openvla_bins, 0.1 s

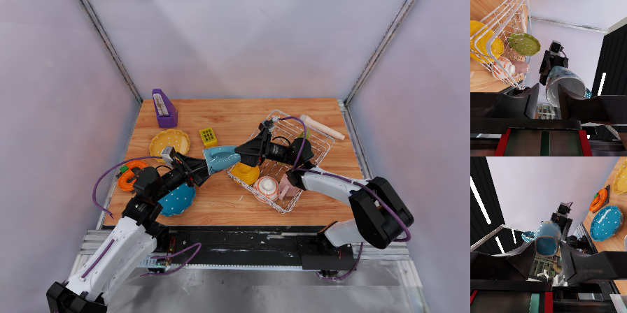R 8 -12 661, -97 -25 -4, -13 35 93, 59. L -82 30 673, 76 -54 36, -6 -61 -79, 42. Camera 855, -2 -51 -86

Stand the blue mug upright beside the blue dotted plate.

128 127 127 129 128 129 51 128 128 128 128 128 128 0
